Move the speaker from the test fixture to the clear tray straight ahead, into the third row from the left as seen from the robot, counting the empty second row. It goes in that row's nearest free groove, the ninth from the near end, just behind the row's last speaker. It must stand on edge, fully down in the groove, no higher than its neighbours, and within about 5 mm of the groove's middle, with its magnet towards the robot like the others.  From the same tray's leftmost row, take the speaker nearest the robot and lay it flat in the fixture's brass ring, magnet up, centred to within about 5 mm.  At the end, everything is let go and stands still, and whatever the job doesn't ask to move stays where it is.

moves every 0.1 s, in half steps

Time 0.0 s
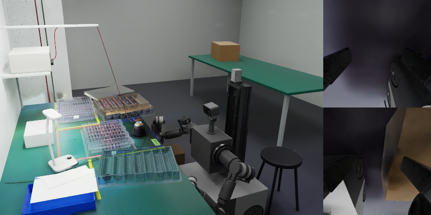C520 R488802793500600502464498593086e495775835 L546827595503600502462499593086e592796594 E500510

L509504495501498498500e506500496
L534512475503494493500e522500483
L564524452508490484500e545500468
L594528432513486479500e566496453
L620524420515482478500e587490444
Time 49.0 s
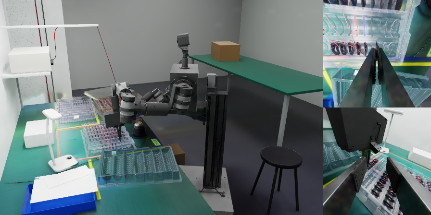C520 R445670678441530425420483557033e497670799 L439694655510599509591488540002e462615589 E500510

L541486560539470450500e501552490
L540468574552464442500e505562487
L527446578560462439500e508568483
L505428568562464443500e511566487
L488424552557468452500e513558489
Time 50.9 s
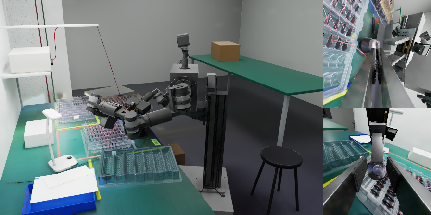C520 R444670679441530425420484557033e497670800 L441674676544548576539414532002e465636584 E500510

R498504500e490490505
R498504500e490488505
R496502500
R498504500
R498504498
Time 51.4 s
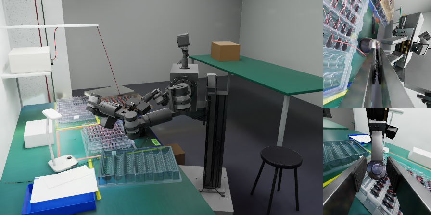C520 R444671679441530425420483557033e496669801 L441674676544548576539414532002e465636584 E500510

R498504498
R498504500
R498504498
hold
R498502500e492490503
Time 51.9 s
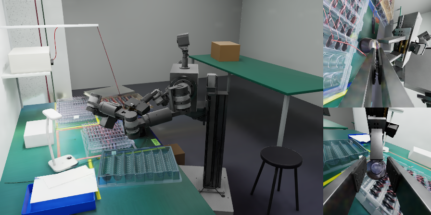C520 R443673678441530425420484557033e496669801 L441674676544548576539414532002e465636584 E500510

R498504500e492490503
R498502500
R498504498
R498504498
R500500500
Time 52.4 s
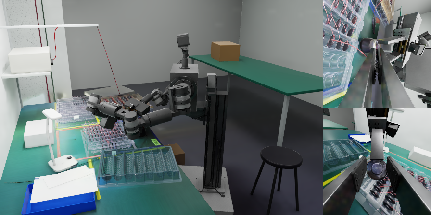C520 R443673678441530425420483557033e495669801 L441674675544548576540414532002e465636584 E500510

R500500500
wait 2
R500500500500500500495
R500500500500500500495
R500500500500500500490
R500500500500500500490
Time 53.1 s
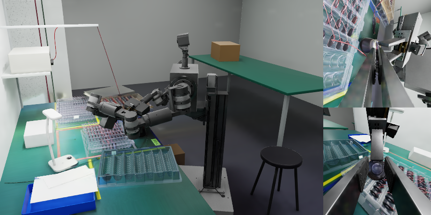C520 R443673678441529425420483557024e495669801 L441674675544549576539414532002e465636584 E500510

R500500500500500500490
R500500500500500500490
R500500500500500500490
R500500500500500500495
R500500500500500500495
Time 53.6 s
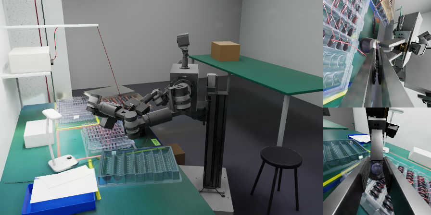C520 R443673678441529425420483557021e495669801 L441674675544549576540414532002e465636584 E500510

R500500500500500500495
R500500500500500500505
hold
hold
L500498500500500500511
L500498500500500500511
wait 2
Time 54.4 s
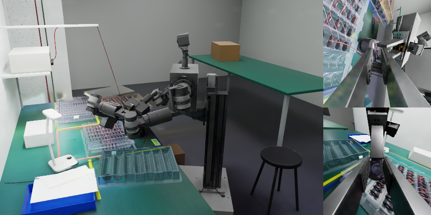C520 R443673678441529425420483557021e495669801 L441674676544548576539414532012e465636584 E500510

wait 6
R498500504502502498500e500498500
R496504517503504492500e498498502
R497510530506506485500e497496506
R503516542510508479500e495494507
R513522549515508474500e495494507
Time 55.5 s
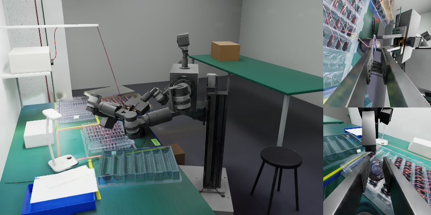C520 R443677685441542431421490561021e495668802 L441674676544548576539414532012e465636584 E500510

R530528553519502472500e495494507
R548530553521496470500e495494509
R562530552523492471500e495492509
R570526549521486476500e495494509
R567518543520484482500e497496508
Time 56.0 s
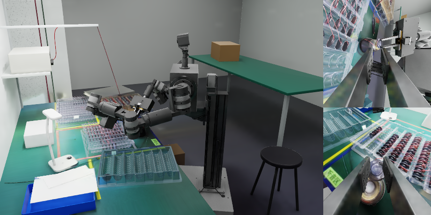C520 R457684699459568439416498554021e493667804 L441674676544548576539414532012e465636584 E500510

R554512534517486486500e496496504
R534506520509492491500e498498504
R513502509e500500504
hold
hold
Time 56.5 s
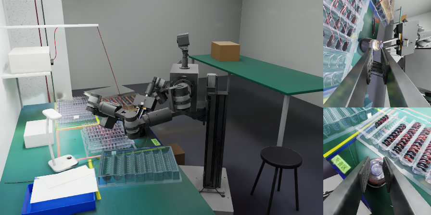C520 R463686702466573441413499550021e493666804 L441674676544548576539414532012e465636584 E500510

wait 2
R500500498
R498502498
R498504498
R498504496
R500502496
R500502498
R500504500e497494508
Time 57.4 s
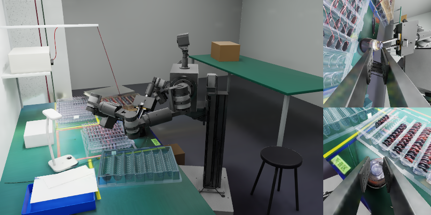C520 R463686702466573441413500550021e493666804 L441674676544548576539414532012e465636584 E500510

R500504500e495494509
R498504500
R500504500
R500504500
R500506500
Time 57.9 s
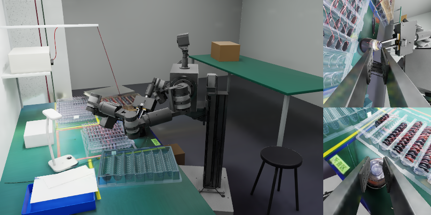C520 R463688702466573441413499549021e493666805 L441674676544548576539414532012e465636584 E500510

R500506500
R500504500
R500504500
R500504500
R500504498
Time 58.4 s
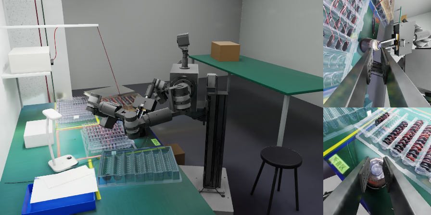C520 R463689702466573441413500550021e493666806 L441674676544548576539414532012e465636584 E500510

R500504498
R500504500
R500504500
R500504500
R500500500
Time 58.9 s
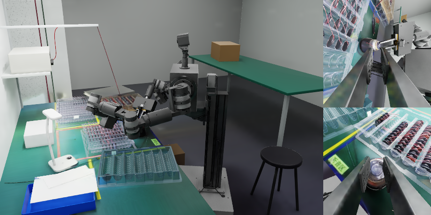C520 R463689702466573441413499550021e494667806 L441674676544548576539414532012e465636584 E500510

R500500500
hold
hold
R500500500500500500514
R500500500500500500512
hold
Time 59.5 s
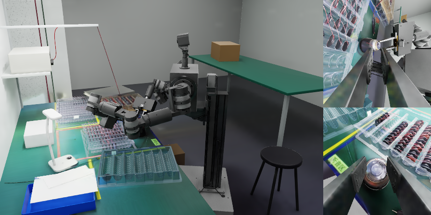C520 R463689702466573441413499550033e493666806 L441674676544548576539414532012e465636584 E500510

hold
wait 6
R500470500
R500440500
R500426498
R500428498
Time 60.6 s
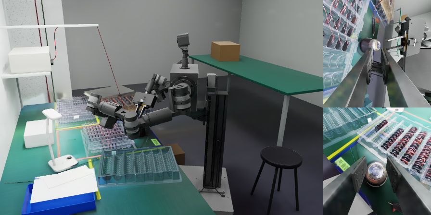C520 R463678702466573441413499550033e490661803 L441674676544548576539414532012e465636584 E500510

R500458500
R500488500
Re504506496
hold
hold
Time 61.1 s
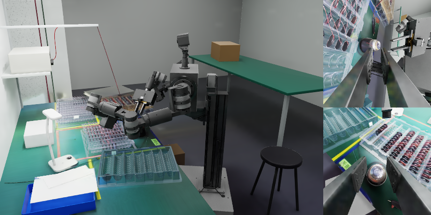C520 R463675702466573441413500549033e488659801 L441674676544548576539414532012e465636584 E500510

hold
hold
hold
hold
hold
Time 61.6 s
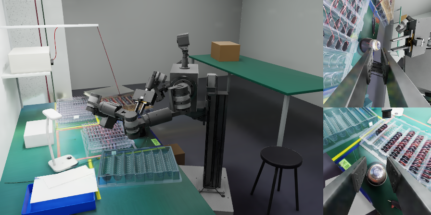C520 R463675702466573441413500549033e488659801 L441674676544548576539414532012e465636584 E500510

hold
hold
hold
hold
hold
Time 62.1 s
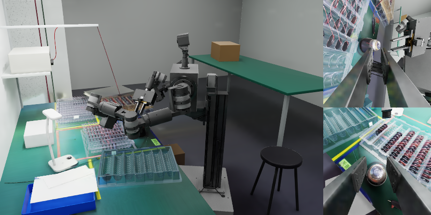C520 R463675702466573441413500549033e488659801 L441674676544548576539414532012e465636584 E500510

hold
hold
hold
hold
hold
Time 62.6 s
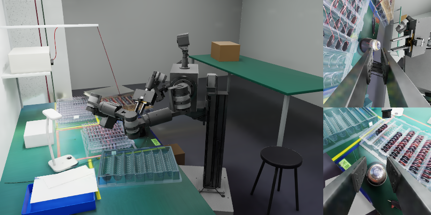C520 R463675702466573441413500549033e488659801 L441674676544548576539414532012e465636584 E500510

done
